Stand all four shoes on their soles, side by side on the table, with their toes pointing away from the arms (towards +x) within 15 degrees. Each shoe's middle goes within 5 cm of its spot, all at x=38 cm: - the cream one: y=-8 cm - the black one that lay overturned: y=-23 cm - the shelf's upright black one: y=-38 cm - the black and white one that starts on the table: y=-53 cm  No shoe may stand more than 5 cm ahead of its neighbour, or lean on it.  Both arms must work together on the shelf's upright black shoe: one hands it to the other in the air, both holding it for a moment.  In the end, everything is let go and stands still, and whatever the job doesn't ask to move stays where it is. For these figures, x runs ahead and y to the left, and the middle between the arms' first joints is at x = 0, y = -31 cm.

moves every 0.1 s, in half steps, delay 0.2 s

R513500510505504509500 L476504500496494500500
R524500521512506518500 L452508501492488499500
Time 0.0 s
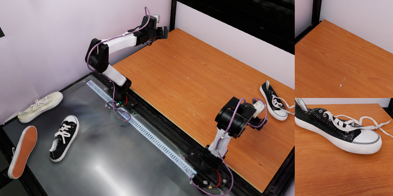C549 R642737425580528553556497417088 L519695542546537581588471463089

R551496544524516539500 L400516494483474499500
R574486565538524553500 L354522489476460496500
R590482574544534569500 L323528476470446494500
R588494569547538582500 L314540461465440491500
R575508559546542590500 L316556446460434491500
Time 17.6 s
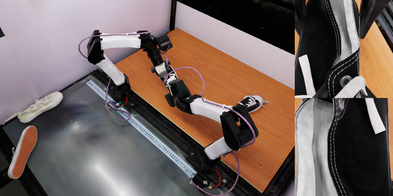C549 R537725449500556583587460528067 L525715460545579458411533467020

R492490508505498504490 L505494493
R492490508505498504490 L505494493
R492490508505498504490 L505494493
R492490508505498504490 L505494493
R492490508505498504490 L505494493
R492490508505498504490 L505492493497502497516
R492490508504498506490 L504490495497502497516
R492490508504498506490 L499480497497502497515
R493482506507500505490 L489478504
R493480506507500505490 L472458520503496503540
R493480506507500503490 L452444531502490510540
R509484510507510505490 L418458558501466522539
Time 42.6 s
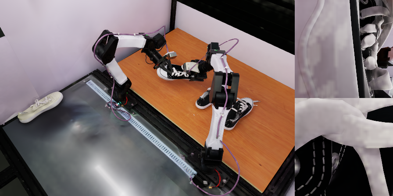C549 R557726484449578537491453588066 L531718474566548442522414455037

R497490507 L503490493493504495490
R497488507 L503490493494504493490
R497488507 L503490493496504494490
R497488507 L503490493496504494490
R497490507 L501490494496504494530
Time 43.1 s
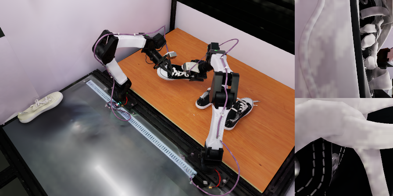C549 R557726484449577537492453588065 L531717474566548442523414456037

R498490506 L498490495496504494530
R496490505 L491486500496504494528
R498494495 L478506515505500509500
R501498487493502495490 L457512534511498516500
R503502484492500492490 L441508546512498518500
R504508480493498491490 L418508558511496524523
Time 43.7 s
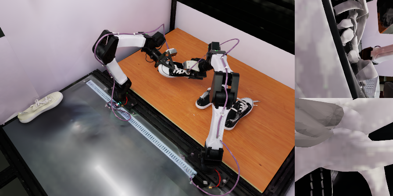C549 R556724488445573542495448585064 L532710475570535438512408462066

R506512476491498490490 L398516554510494533523
R511514481486510492490 L367544545503480554514
R512514488481520494490 L343562534499470567500
R509516495470544500490 L324586524492456584500
R506518501462564503490 L312598510488450593500
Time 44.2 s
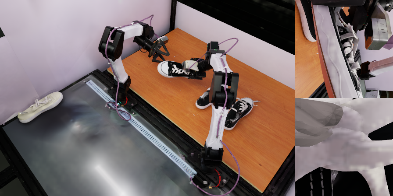C549 R556726486448576539496452588064 L521705495582535455518409463088

R506520507456584507490 L306608490477444597500
R509520510454596506490 L306614475466440599500
R514522513456606507490 L309614458454436596500
R520526515457612508490 L310610446447434592500
R521532511462616507490 L313604428438432587500
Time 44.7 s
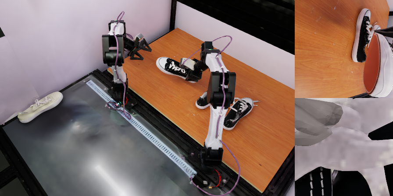C549 R555729486462585538535475590064 L492713510580560501559421484088

R523534512465618506490 L316596416434430581500
R523534512472618505490 L318588401431428573500
R523530512475620502490 L322582392431426568500
R524530510482620501490 L323574380429424563500
R526528511486622498490 L330568369430422557500
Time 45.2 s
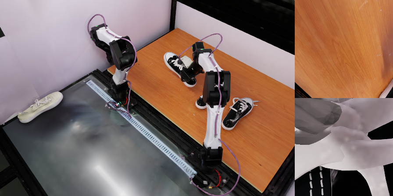C549 R555736485482593533584497554064 L459722511548582531574443537088

R526530509490622498490 L331558357431418553500
R528530510493624495490 L332550351433416549500
R531530509499624493490 L334542341434414546500
R532530507502624490490 L334534334437412540500
R534530506508622486490 L336528324438412536500
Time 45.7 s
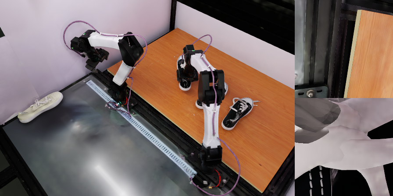C549 R554742484499596527600502496064 L429727501509593537552464577088

R535528504512618483490 L336520320443410536500
R537520505512600481490 L340514315445410535500
R539512506513582480490 L345510310451410533500
R543502508511556479490 L347508309455412533500
R543494508510536478490 L351506307460412533500
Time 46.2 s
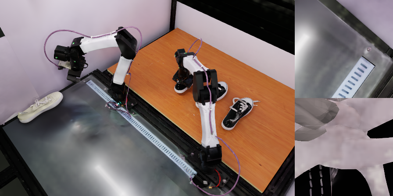C549 R553750482515597520578501438064 L396728481470592524509478597088

R541490507507520479490 L358506310463414534500
R539490506505512478490 L363504314466416533500
R539492506505508478490 L393504336468426528500
R539494506503506477490 L421504355470436520500
R537494505502504479490 L464504386468450508500
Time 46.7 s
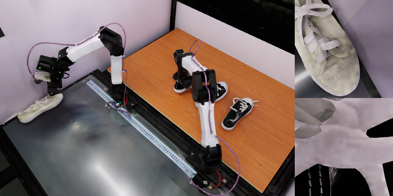C549 R553750483518596519566503425064 L366729459443582506473474593088

R533494505504502482490 L493504405468458499500
R525496502502502486490 L514510419467464490500
R519498502501500487490 L523516423467468486500
R511498500501500492490 L526520424466468483500
R507500499 L528520425466470483500
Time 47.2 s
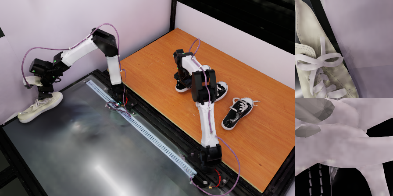C549 R556749483525595520565499424064 L355727452433574501465468588088

L527520427468470484500
L527520433470472483500
L524518441472476484500
L522514450475478487500
L516506457478482490500
